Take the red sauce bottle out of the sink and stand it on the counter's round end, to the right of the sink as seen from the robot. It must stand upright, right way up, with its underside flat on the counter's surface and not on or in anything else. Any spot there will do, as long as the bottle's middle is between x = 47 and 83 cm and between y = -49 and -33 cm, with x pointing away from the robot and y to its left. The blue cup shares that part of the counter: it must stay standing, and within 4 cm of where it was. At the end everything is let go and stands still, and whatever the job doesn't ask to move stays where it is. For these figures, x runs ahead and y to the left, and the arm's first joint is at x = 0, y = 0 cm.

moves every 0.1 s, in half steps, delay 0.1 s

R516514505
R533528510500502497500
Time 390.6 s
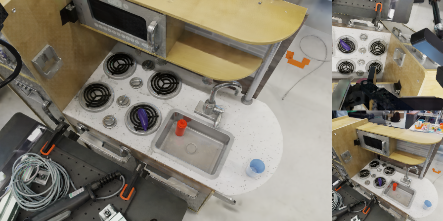C562 R429577326483597517406479527088e403523201

R566556519501506496500
R594580528502508491500
R622604534501508488500
R637620538501508488500
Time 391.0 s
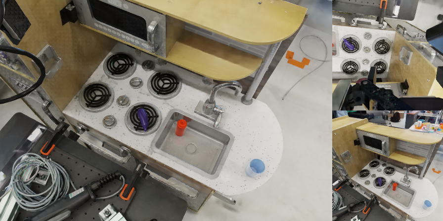C562 R437584329485597518407480531088e404521204

R643628540501508488500
R643630540500508487500
R642632541500508487500
R640632540500508487500
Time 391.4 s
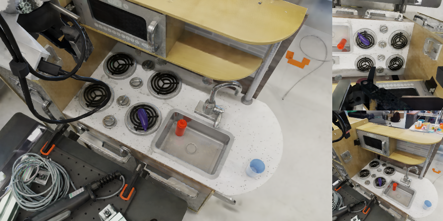C562 R453600333490598520408483536088e407517213

R639636542500508487500
R638638539498508486500
R636642539498508486500
R636644539498506486500
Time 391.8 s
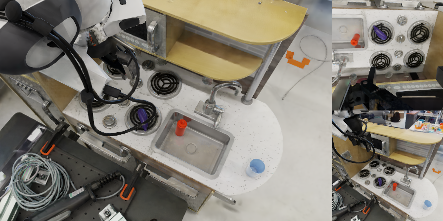C562 R474623339496598521410488542088e417513233

R633646543498506489500
R632648547498508489500
R630652547500508490500
R627658548501510488500
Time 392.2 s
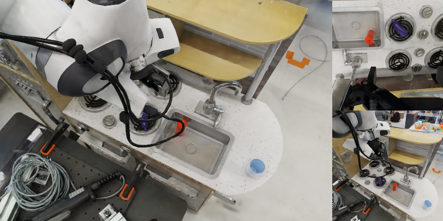C562 R490644343503598520412493546088e428515254

R621664546501508488500
R615668547500508487500
R604674545501508488500
R595680544502506491500
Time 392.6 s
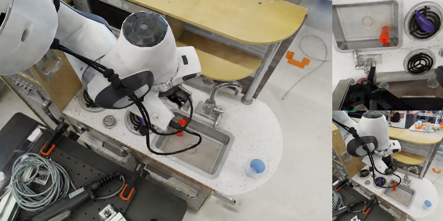C562 R505667346509598519414498551088e441525275

R578672539503504492500
R568662536504502495500
R553634530
R541612528
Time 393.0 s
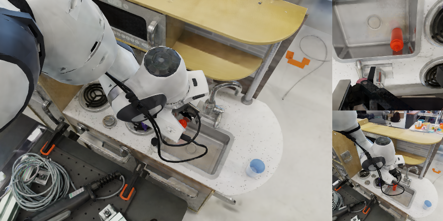C562 R513691349512598518416500554088e454541289

R534576525505500496500
R528552523505498496500
R522526521505498496500
R518510519505498496500
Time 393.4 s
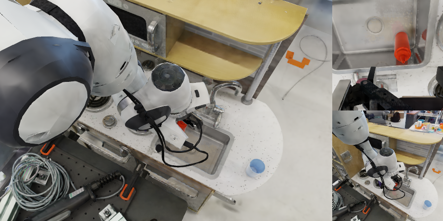C562 R516704350512598517416501554088e460552294

R518500516505500496500
R516498512
R514498511
R516500509
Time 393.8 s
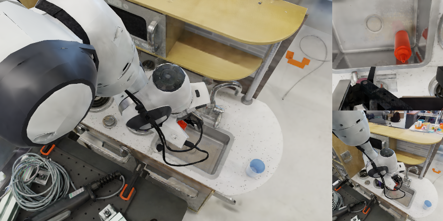C562 R516705351512598518416500554088e461553294

R512500507
R509502504
R505502504
hold
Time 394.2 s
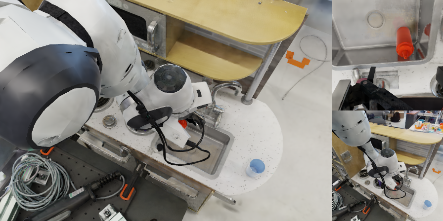C562 R518705352513597520416501554088e462554294

hold
hold
hold
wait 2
R495528504499492502478
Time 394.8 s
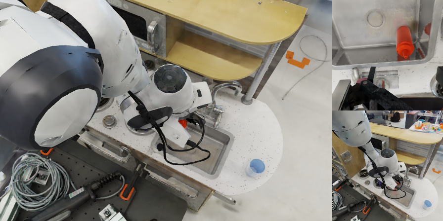C562 R518705352513597520416500554088e462555294

R494558508499486502478
R494558508500488500480
R500568507500488500491
R502568507500490500500
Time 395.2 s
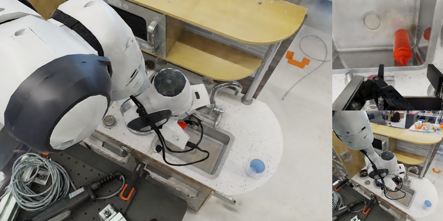C562 R516710353512597520413500550066e464558295

R504564508500490500500
R506556509501490498500
R506544509501492498500
R506536509501494498500
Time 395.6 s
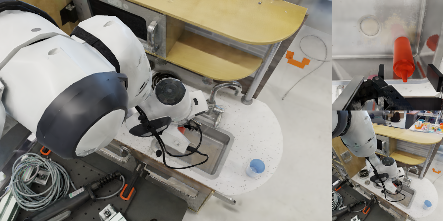C562 R516719353511597520412500547065e468566296

R506530509
R504526508
R502524507
R504522505
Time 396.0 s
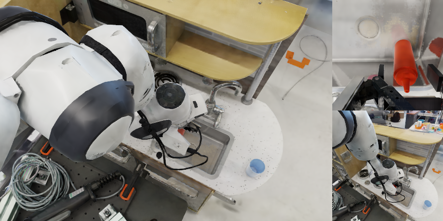C562 R516723353511597521411500546065e469570297

R504518505
R505516504
R503514502
R503510502500496500460
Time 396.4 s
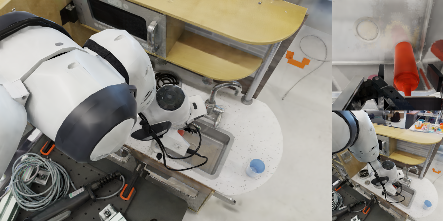C562 R516726354511597521411500546065e469572297

R502508504500496500460
R502504504500496500460
R500502503500496500460
R500502503500496500460
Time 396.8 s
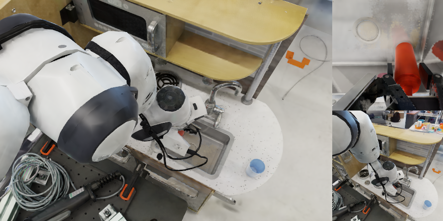C562 R517727354511597521411500546039e470573297

R500502500500496500465
R500504497500498500467
R500504497499500502467
R500504497499500502467
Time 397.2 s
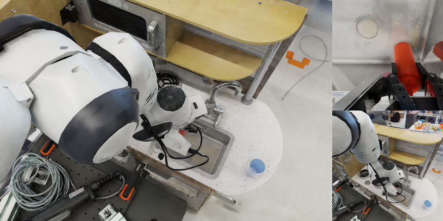C562 R517727354511597521410500544033e470573297

R497504498
R497504498
R497504498
R497504498
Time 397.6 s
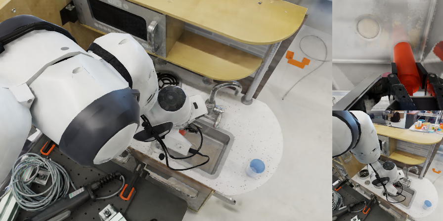C562 R517727354511597521410501544033e470573297

R497504498
R497504498
R497504498
R497504498
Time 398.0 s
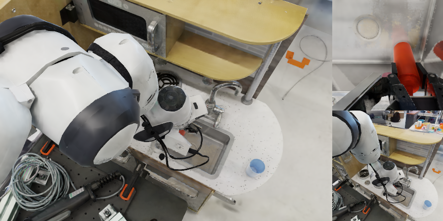C562 R517727354511597521410500544033e470573297

R497504498
R497504498
R497504498
R497502498
R497502498
R497502498
R497502498
R497502498
R497502498
R497484498
R497466498
R498428496
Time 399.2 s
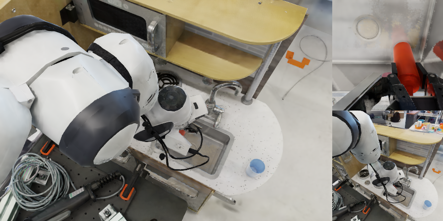C562 R517727354510597521410500544032e470573297

R498392496
R505350494
R506318489
R518306476
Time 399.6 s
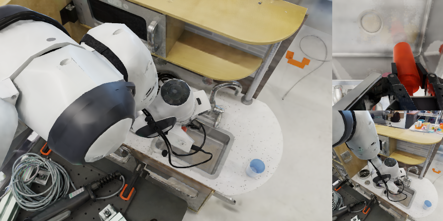C562 R519718355510597521410500544032e469566295

R527308460
R552338441
R574368428
R598414423
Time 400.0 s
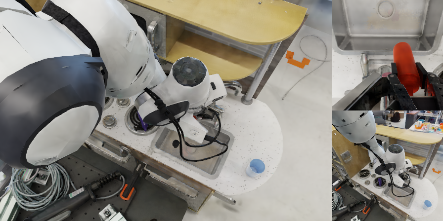C562 R525698353510597520410500545032e464551290

R615448424
R627480435
R636500452504494498490
R642522474505494496490
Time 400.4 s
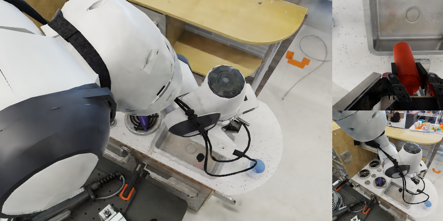C562 R540691339509598519412500547032e469547281

R645538487505494496490
R637546501505494496490
R630546510506494495490
R611540519506494495490
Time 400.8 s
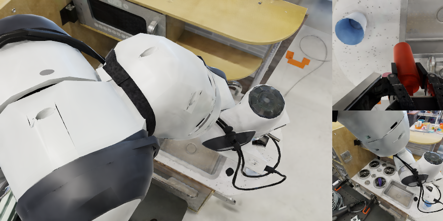C562 R561697331509598518412499547032e479558278

R596534522506492495490
R569522525506492495490
R552512524506492495490
R538496523506494495490
